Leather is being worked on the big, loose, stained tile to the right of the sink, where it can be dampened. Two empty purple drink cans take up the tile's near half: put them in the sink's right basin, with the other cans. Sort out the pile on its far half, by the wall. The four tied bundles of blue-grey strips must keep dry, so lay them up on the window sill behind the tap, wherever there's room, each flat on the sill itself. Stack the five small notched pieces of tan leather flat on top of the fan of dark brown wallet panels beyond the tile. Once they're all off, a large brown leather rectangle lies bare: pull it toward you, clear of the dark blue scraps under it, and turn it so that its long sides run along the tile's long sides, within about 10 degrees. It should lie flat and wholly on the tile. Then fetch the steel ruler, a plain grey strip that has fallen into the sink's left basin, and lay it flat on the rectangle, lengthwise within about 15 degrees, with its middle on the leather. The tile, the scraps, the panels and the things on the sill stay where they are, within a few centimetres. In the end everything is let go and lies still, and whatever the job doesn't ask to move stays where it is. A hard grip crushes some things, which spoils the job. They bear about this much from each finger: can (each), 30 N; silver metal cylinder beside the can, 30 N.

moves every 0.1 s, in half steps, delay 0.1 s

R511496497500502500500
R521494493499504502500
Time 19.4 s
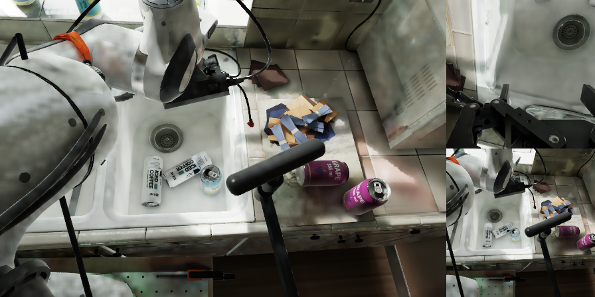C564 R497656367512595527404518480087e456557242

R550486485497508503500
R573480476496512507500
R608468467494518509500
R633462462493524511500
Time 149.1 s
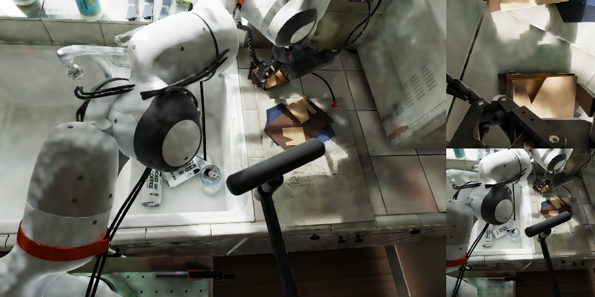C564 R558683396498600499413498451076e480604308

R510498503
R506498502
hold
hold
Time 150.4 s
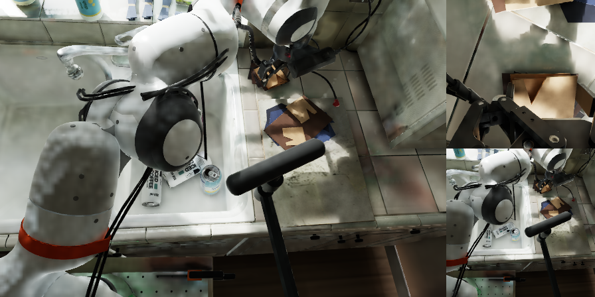C564 R559683397499600498413499451076e480605308

R501500498502500501511
R501490498502500501511
R501480498
R500458500
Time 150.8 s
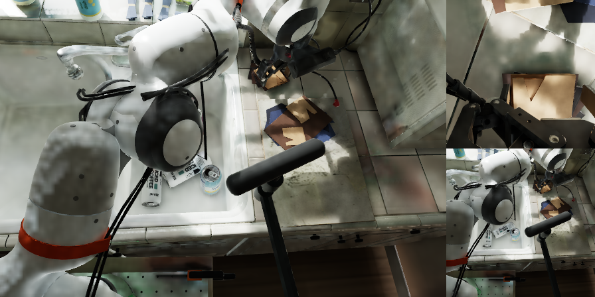C564 R559683396499600498413499451087e480605308

R498438499
R517432469500492500500
R539434440500486500500
R555448411501480498500
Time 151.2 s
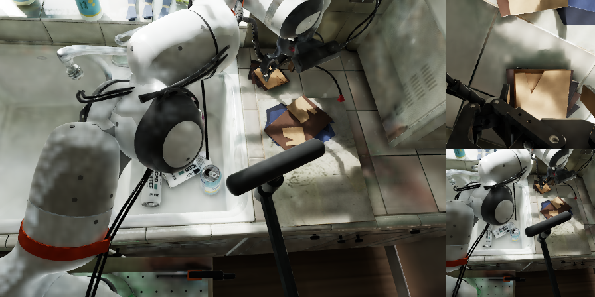C564 R561676396500600499413500450087e481603307

R563460391498476499500
R555472389498476499500
R547478395499476498500
R535480410497478497500
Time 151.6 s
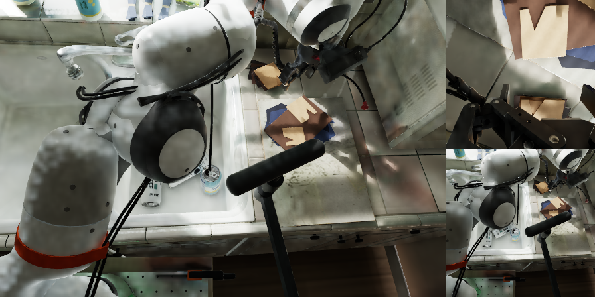C564 R572669383500600500418500443087e483597303

R526482420497480497500
R517488436497482495500
R512496449497484495500
R504506464497488497500
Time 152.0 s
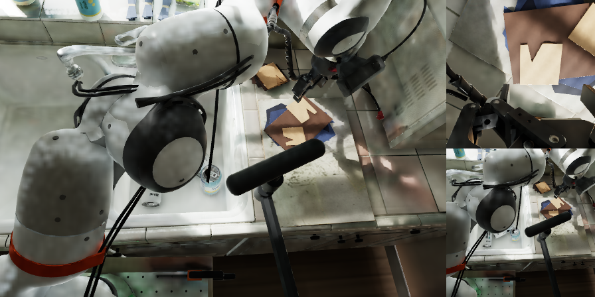C564 R577667374501600500422501438087e483593299

R497512474497490497500
R497510481497492497500
R496506484497492497500
R494504486497492497500
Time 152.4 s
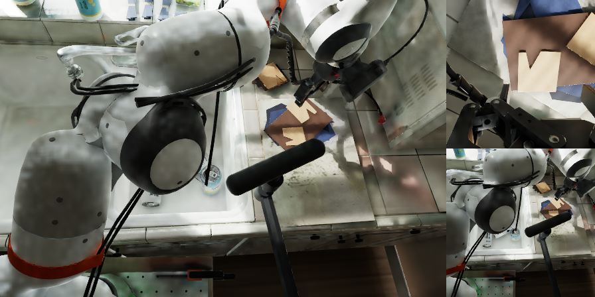C564 R578668371500600500422501437087e483591299

R495502486497492495500
R495502486497492495500
R494502486497492497500
R489500489497492497500
R488498492
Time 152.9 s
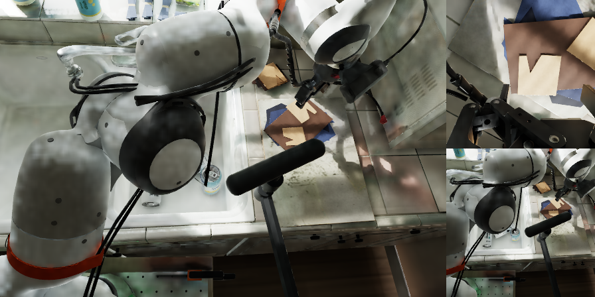C564 R579668370502600499424501436087e482591298

R491498495
R495500496
hold
R504502499
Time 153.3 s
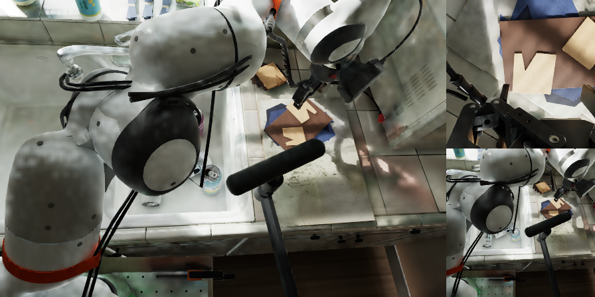C564 R577668370502600499425501434087e480589297

R506502500
R506500502
R506500502
R506500502
R506500502
R506500502
R506500502
R506500502
R506500502
R506500502
R506500502
R503500503
R501502502
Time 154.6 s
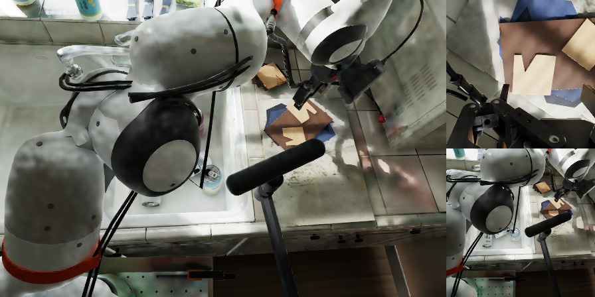C564 R577668369503600499425501434087e481588297

R501504502
R499504502
hold
hold
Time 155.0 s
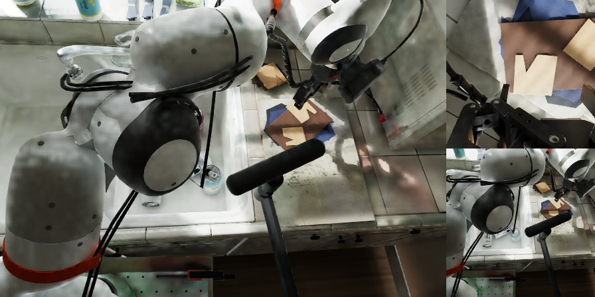C564 R578668370503600499425501434087e481589297

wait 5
R499510502501504502500
R503520503503506503500
R504540507503508503500
R503558511505510504500
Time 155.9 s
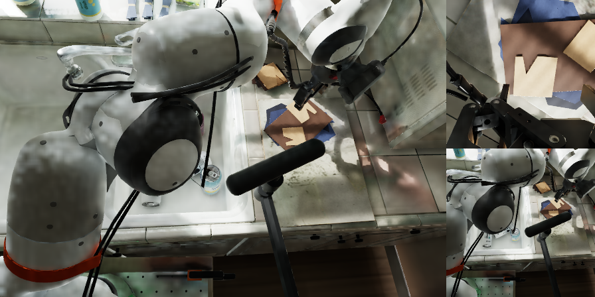C564 R578669369503600498425501434087e481590298

R502564515507510504500
R502566517508508502500
R500556516508506502500
R498546514508506502500
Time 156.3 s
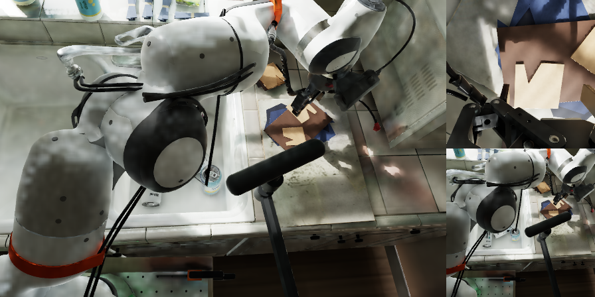C564 R579677369502600497423499436087e483593300

R496534514508504502500
R494524513510504503500
R494514513510504503500
R495510511510504503500
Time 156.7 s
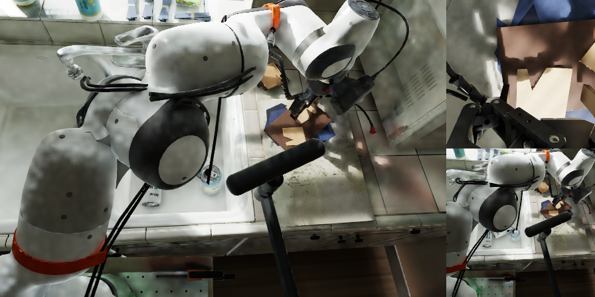C564 R579682369502600496423499436087e483595301

R493506511510504503500
R493506511510504503500
R493506511510504503500
R493506511510504503500
R494506507506504502500
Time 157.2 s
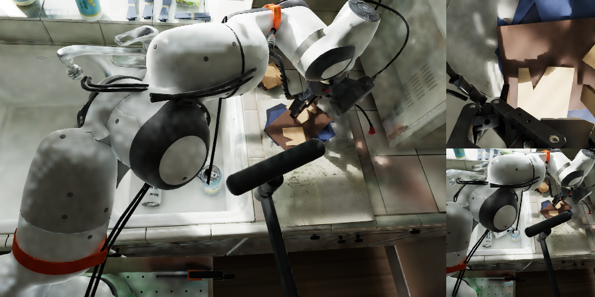C564 R579682370501600498422500437087e483595301

R493502502
R493500502
R494496500
R494494500
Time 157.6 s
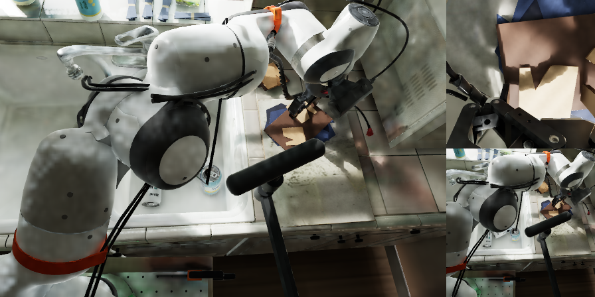C564 R579684371501600500422501438087e483595301

R496494499
R496494499
R496496499
R496498499
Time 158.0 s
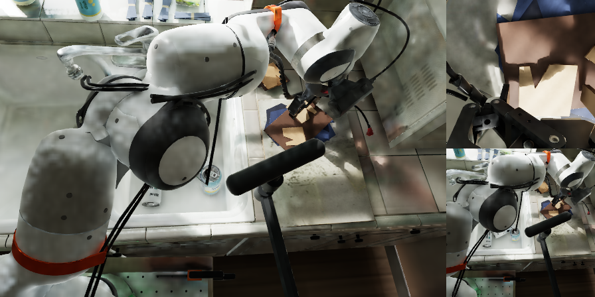C564 R579683371501600501422501438087e483595301

hold
hold
hold
hold
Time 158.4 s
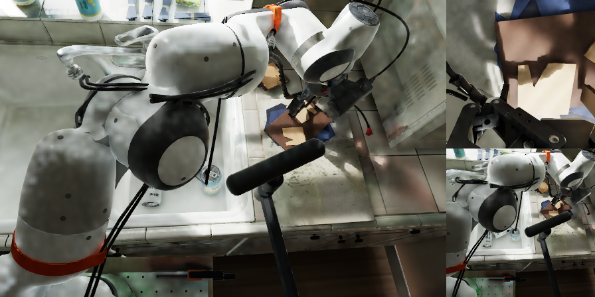C564 R578683371500600501422501438087e483594300

hold
hold
R502500499501500498468
R502500499501500498468
R502500499501500498469
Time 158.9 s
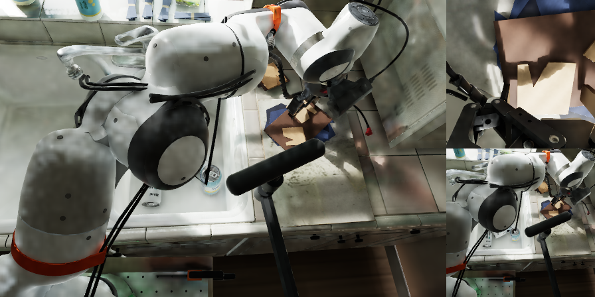C564 R578683371501600501422501438078e483594300

R501500496500498500485
R499506496498498499490
R501502498498498499490
R501502498498498499490
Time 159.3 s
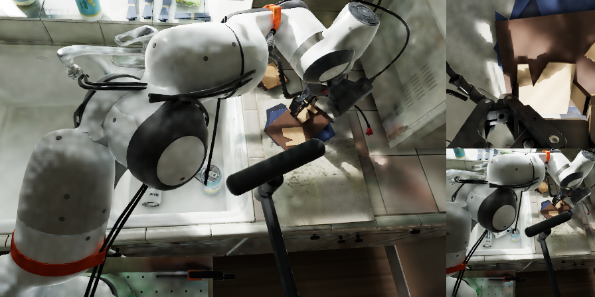C564 R578683371501600501422501438066e483594300

hold
hold
hold
hold
hold
R501502498
hold
hold
hold
R502502499
R502502499
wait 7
R502494499
R502486499
R499468502500512500490
R497450510502522501490
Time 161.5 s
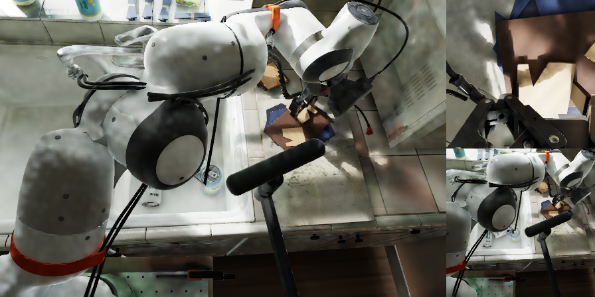C564 R578683371501600500422501437066e482594300

R488442528502544501490
R479438546502560501490
R471442561504572499490
R471450569504576499490
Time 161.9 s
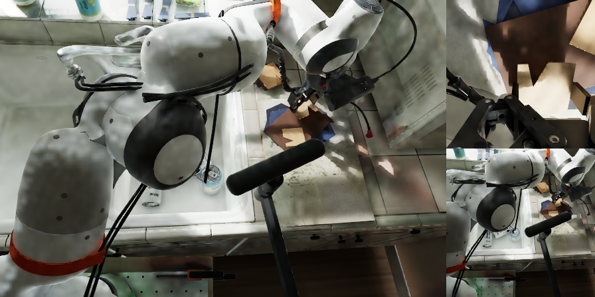C564 R576677372500600498411499455066e482594301

R472464573504578499490
R471472577506578500490
R472482579506578500490
R472486581506578500490
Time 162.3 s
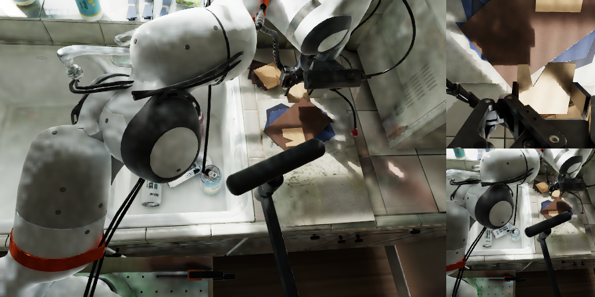C564 R571672379500600497400500492066e481596303

R470488581506578500490
R470490581508580500490
R468490580508578500490
R466490578508578500490
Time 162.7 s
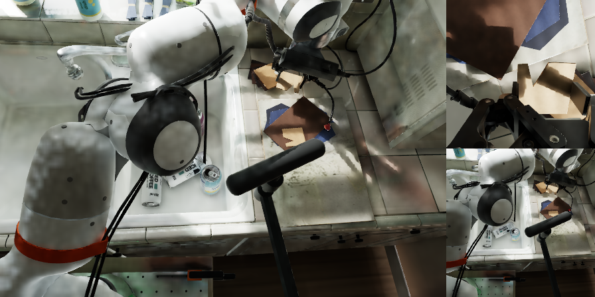C564 R566672388500600497405501531066e481601306

R462488572506578500490
R458488569506576500490
R461502558508574500490
R468518547508572502490
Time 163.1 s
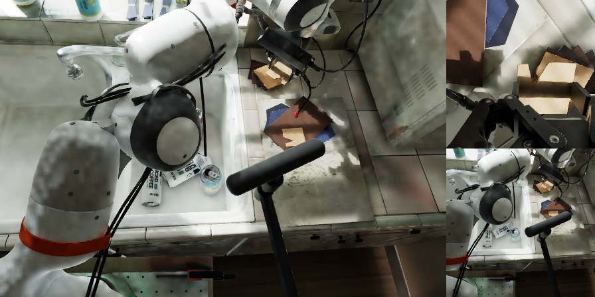C564 R560672396500600497424502565066e481606309

R480530534508560502490
R491536526508548502490
R498532522510532501490
R501526521512520501490
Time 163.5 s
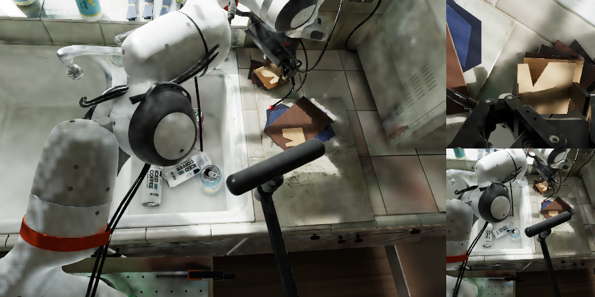C564 R557678398500600495445504583066e479609310

R499516520512512501490
R494506521512510503490
R494498521512508503490
R494494523512508503490
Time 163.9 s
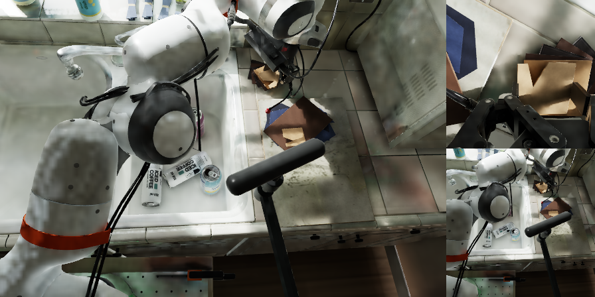C564 R558682398500600495448504585066e479610311

R494494521512508501490
R494494521512508501490
R494494521512506501490
R494494521512506503490
R493492517508506502490
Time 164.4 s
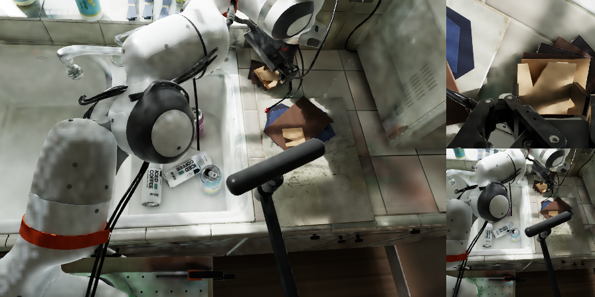C564 R557682399500600497449503586066e478610311

R495492511506504502490
R496492505
R496494501
R496494499
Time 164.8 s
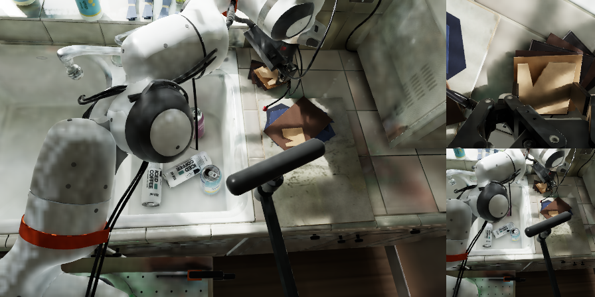C564 R557682401500600500451500587066e478610311

R497494497
R499496498
hold
hold
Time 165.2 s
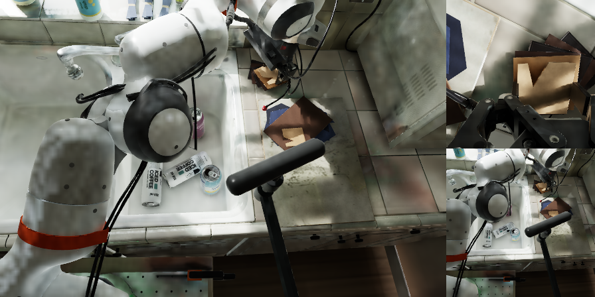C564 R557681401500600500451499587066e478609311

hold
hold
hold
R500500500499500502514
R500500500499500502513
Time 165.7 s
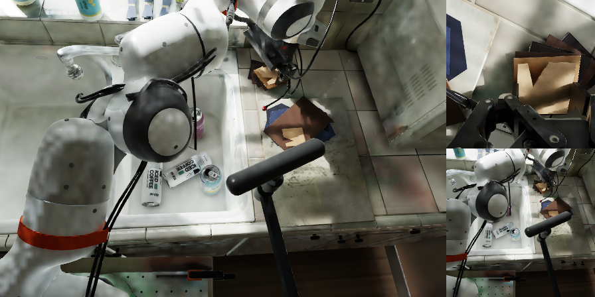C564 R557681401499600500451499587066e478609311

R500488500499500502513
R500476500499500502505
R501456496
R504438493
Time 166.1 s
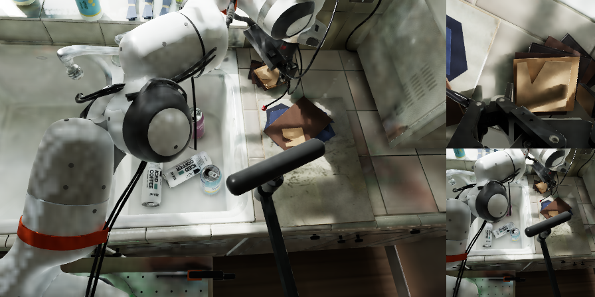C564 R556680400499600500451499587079e477608311

R517438446499510498500
R529446402499520496500
R535460356497530495500
R530470328497534495500
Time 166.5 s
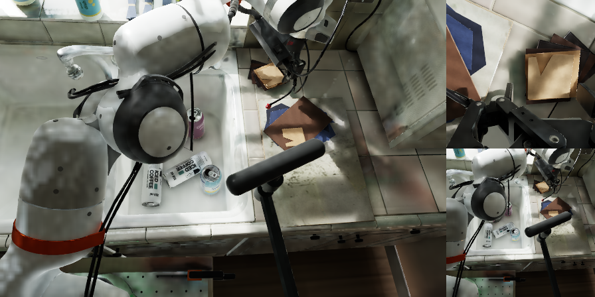C564 R560672394500600502456499590079e475602308

R519478323497534497500
R513484329499532498500
R508490349499528498500
R510490364499524496500
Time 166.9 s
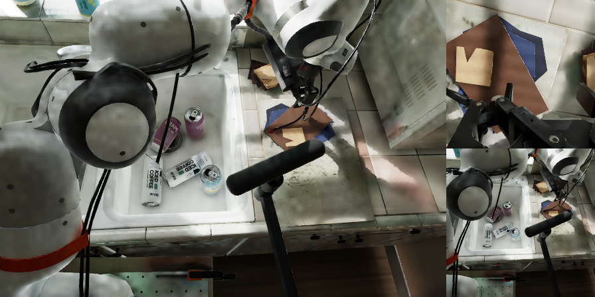C564 R566668370501600501473499596079e467587302

R508490386500520494500
R510488403498518493500
R508490425498516493500
R509490442498512493500
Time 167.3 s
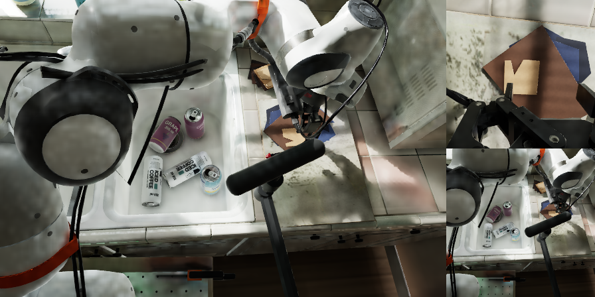C564 R567668352501600501484499599079e463579296

R509494467498508493500
R511498484498504493500
R510494494498502493500
R512488501498502491500
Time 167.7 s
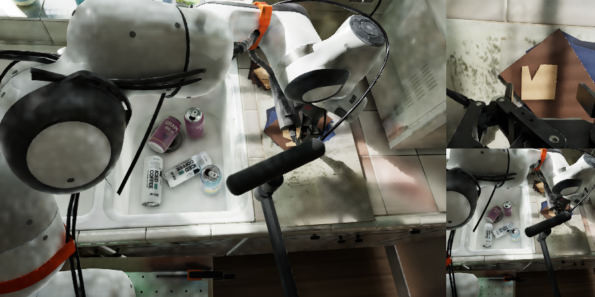C564 R567670346500600501488499599079e462577293

R514484504498500491500
R514480504498500491500
R514480504498500493500
R514480502498500493500
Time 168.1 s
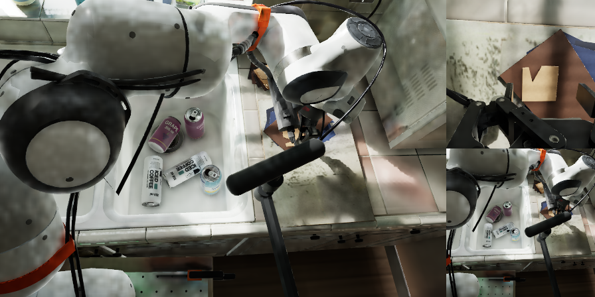C564 R567671346501600501488499599079e462577293

R512480501498500493500
R508484502
R503488503
R501494502
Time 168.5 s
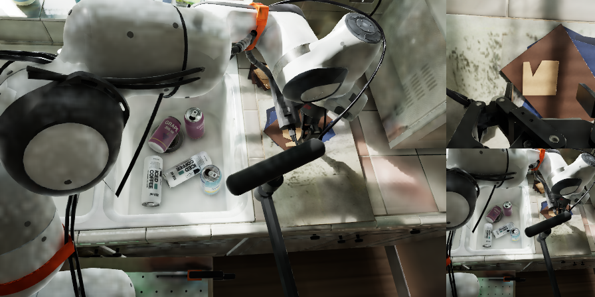C564 R568669347504600501488500599079e461576293

hold
hold
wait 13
R506510500499500502491
R508520500499500502491
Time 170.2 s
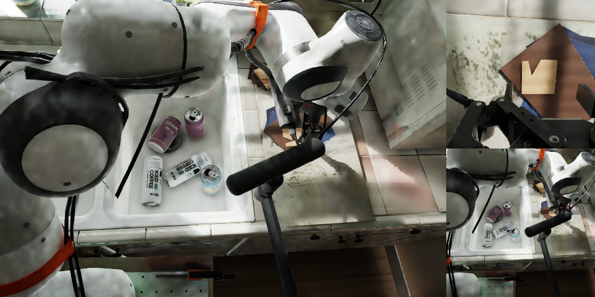C564 R568668347504600501488500599079e461576292

R512538503499498502491
R513554506
R512562508
R513564512506498502500
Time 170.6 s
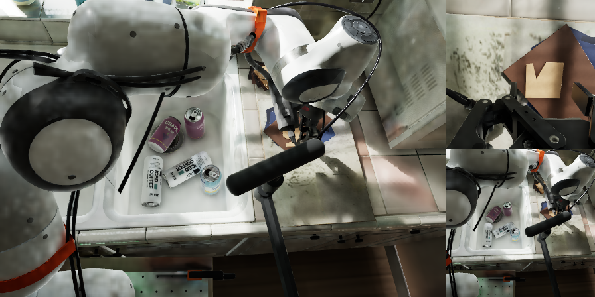C564 R568673345504600497488503599069e462578294

R513556514508498502500
R511548513510496503500
R509536513510496503500
R506526514510496503500
